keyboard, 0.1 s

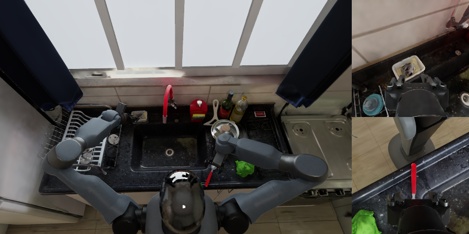R 220 1165 365, -8 99 -14, -89 0 45, 74. L -268 1121 713, 26 81 53, 90 0 -43, 45. Camera 1232, 0 84 54, 100 0 0

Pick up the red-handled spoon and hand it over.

R> f6 s1 x29 L> x1
